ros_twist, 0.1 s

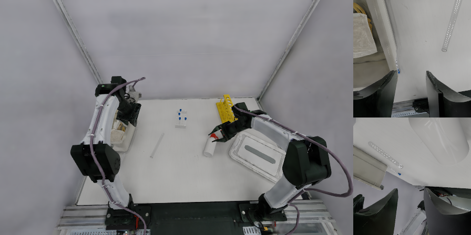R 330 -117 131, 14 56 -81, -81 -40 -42, 33. L 378 304 219, 33 -10 -94, -27 -96 1, 38. Camera -76 73 802, 63 0 -77, -2 -100 -2

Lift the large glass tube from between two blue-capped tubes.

right_twist: {linear: {x: 0.000, y: 0.000, z: 0.000}, angular: {x: 0.00, y: 0.00, z: 0.00}}
right_gripper: {position: 0.034}
left_twist: {linear: {x: -0.021, y: -0.119, z: -0.058}, angular: {x: 0.00, y: 0.01, z: -0.09}}
left_gripper: {position: 0.038}
